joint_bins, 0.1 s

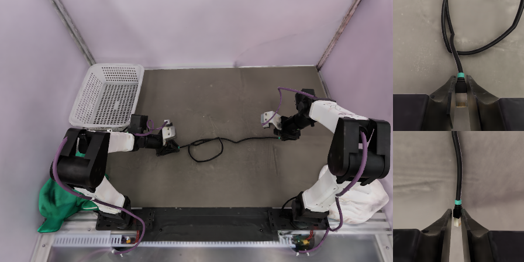R joints -5 98 60 -45 -20 -88, 315 -308 42, 12 34 -93, 99 -13 8, 12. L joints -10 96 35 1 57 55, 276 130 33, 13 -87 -47, -99 -15 0, 13. Camera -112 20 855, 49 3 -87, 0 -100 -3

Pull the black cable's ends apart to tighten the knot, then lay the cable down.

128 128 128 128 129 128 0 128 128 129 126 128 129 0
